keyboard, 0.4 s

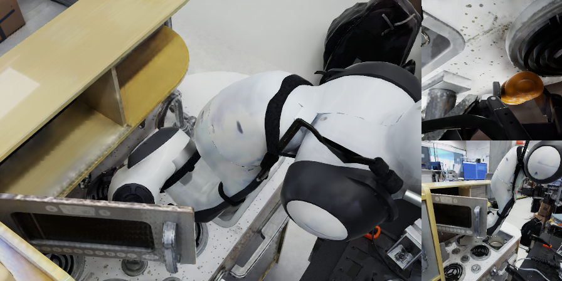R -165 956 666, -12 71 70, -98 1 -18, 40. Camera 997, 0 79 61, 100 0 0

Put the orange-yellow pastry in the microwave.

> d33 r39 s60 k12 q14 l4 x40
